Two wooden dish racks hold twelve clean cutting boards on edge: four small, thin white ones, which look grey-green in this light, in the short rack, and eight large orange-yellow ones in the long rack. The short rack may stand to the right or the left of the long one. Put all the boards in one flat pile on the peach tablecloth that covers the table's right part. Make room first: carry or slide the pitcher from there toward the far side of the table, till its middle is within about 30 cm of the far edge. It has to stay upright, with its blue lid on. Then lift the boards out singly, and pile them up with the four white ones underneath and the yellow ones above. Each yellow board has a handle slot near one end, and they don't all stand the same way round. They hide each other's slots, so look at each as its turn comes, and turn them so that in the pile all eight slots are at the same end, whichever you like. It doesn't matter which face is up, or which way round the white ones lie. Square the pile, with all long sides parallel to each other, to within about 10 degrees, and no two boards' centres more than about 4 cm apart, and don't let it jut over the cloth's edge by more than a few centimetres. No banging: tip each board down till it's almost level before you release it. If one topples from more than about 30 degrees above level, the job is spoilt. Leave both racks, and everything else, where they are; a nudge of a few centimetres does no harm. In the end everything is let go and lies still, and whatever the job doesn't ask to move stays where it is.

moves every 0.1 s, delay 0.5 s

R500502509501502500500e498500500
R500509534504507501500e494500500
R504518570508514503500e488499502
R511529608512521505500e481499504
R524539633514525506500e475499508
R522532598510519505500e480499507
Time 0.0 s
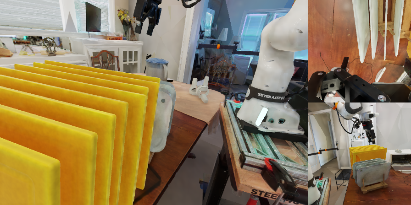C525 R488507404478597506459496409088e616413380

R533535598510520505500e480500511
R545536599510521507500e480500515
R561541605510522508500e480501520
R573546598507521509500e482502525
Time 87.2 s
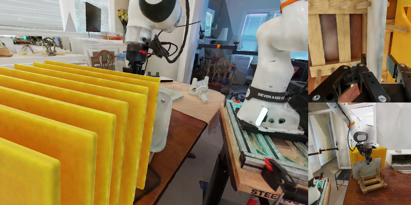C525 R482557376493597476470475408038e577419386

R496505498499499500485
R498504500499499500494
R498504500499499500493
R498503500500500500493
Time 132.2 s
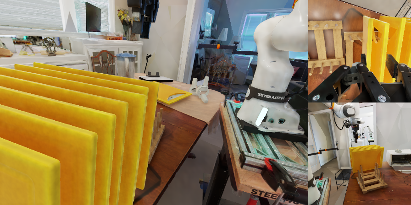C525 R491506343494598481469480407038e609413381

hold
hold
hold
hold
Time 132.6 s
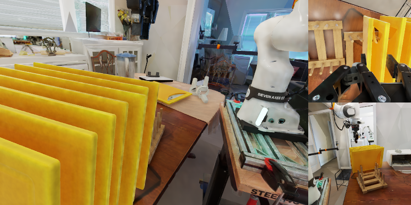C525 R490506343494598481469480407038e608413381

hold
R496501506500501500500e497500501
R484504520498507499500e488500502
R465511544497515498500e473502505
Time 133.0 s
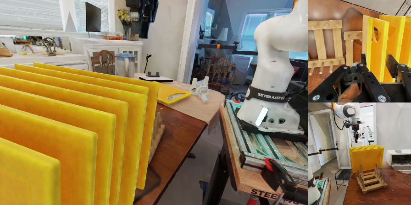C525 R490506343494598481468480407038e607413381

R445520576495525497500e455504510
R430532610494534496500e438508518
R445528587495526497500e448508515
R444538609496531496500e440514522
R447549638496539496500e434521531
R460538610497531497500e449518526
R470553647498537496500e443526540
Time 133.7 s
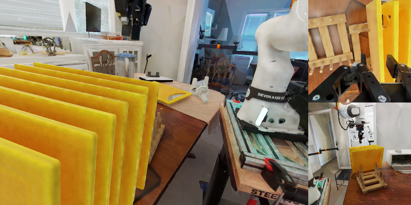C525 R479509362492597479448478417038e600413383

R480538599499526497500e460520529
R493553640500535496500e455530542
R496538599501526497500e468523531
R517557646502535496500e464535547
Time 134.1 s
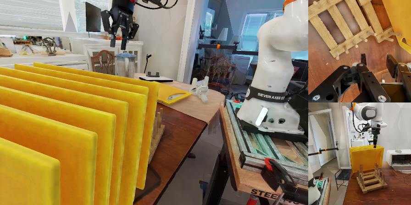C525 R466519394489597479425478438038e586416389

R514543606502526497500e474527534
R542561647504534495500e472540550
R531545604503525496500e480531536
R561560637505533494500e481543550
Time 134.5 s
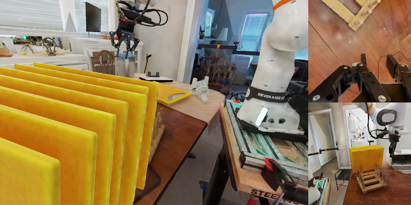C525 R464535439486598482406482471038e572424402

R544543596504523495500e486533536
R576557623506530493500e490545548
R554541586505521495500e493534533
R585553606507527493500e497544543
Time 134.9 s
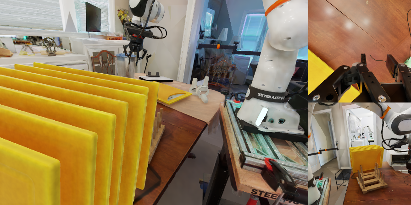C525 R473548474486598488401486498038e566432414

R560537573506519495500e498533530
R586546586507523493500e503542537
R604549588508524491500e508547540
R580537567506518493500e505538530
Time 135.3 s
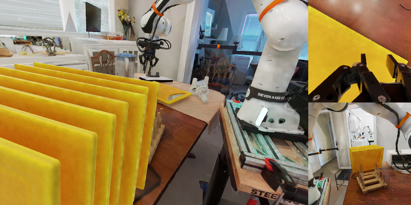C525 R497566512491599495405493530038e564444429

R582536561506517493500e508539529
R568529549506514493500e507534523
R551521538506510494500e504527516
R529511525505505496500e501518509
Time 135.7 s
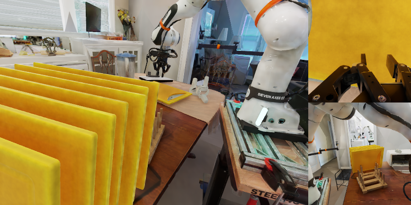C525 R524580537498600502415497553038e566454440

R510503515504502497500
R498497508503500498500
R496495506503499499500
R497495504
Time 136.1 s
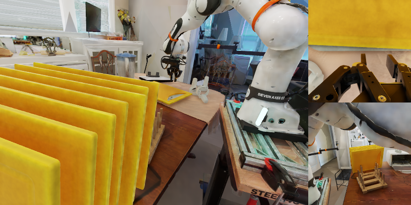C525 R550591552505600504426501567038e569464449

R498496503
R499497502
R500498501
hold
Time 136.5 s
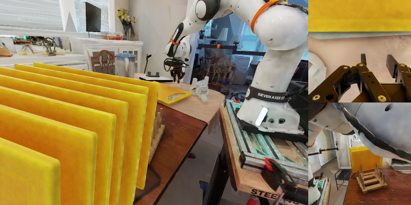C525 R553593555506600506428500569038e570467451

R502500500
R503501499
R502501499
R501501498
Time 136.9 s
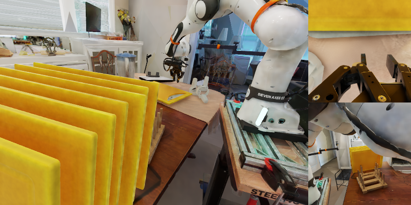C525 R552592556506600508427500568038e570467450

hold
hold
hold
hold
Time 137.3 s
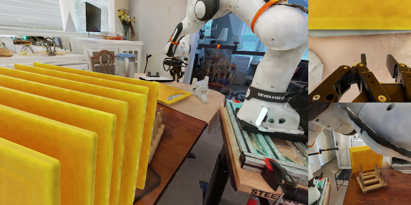C525 R553591556507599508427500568038e569467450

hold
R499513500499500500500
R497528501
R497539501
R495546504
R494540506
R493531507
R492519507
R491510506
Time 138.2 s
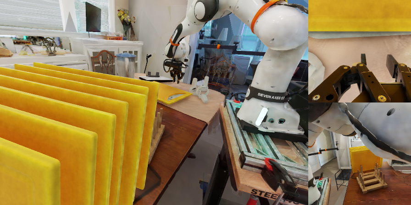C525 R553596554508599507427501568038e568470451

R488505502
R486502498
R484502494
R483502491
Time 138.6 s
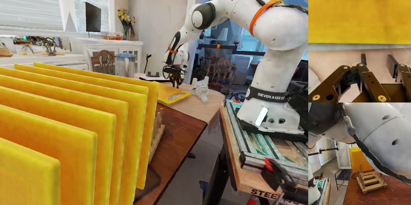C525 R553606554509599507426502568038e567476452

R483501488
R483501484
R482501481
R481500480
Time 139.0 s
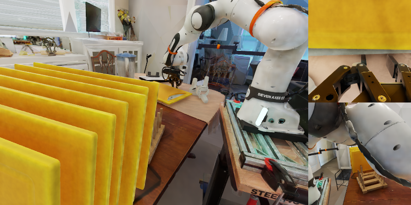C525 R551608553508599508426501567038e567477452

R483499480
R485498482498502501500
R489497485498502501500
R491497487498502501500
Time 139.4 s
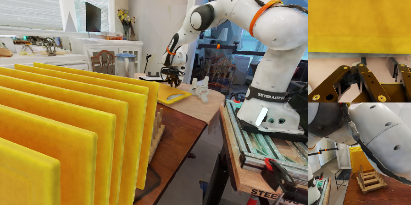C525 R548608552508599509426500567038e565477451

R493497489498502501500
R494497489498502501500
R496494492
R499492495498502501500
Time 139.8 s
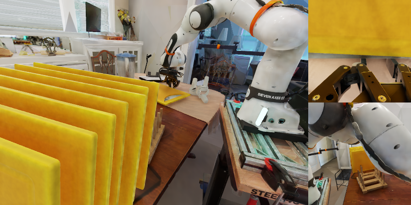C525 R545609549508599509426500567038e564477450

R500478496
R500465497
R494456490
R488452481497501500500
